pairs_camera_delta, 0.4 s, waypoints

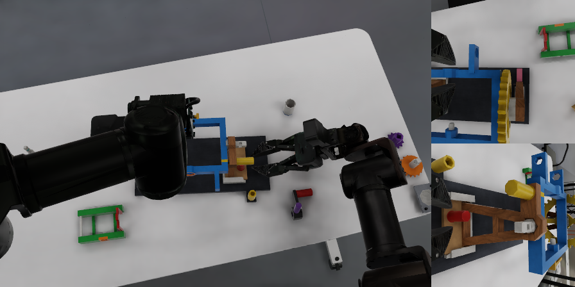R 99 47 1109, -87 21 45, -4 -93 36, 25. L -84 40 943, 2 36 93, -4 -93 36, 26. Camera 1099, 0 -37 -93

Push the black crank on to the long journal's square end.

R: position x=+20 y=-4 z=-11 rotation rx=-0.2 ry=+0.0 rz=+0.0 grip=+1 | L: position x=+0 y=+0 z=+0 rotation rx=+0.1 ry=+0.0 rz=+0.1 grip=+1
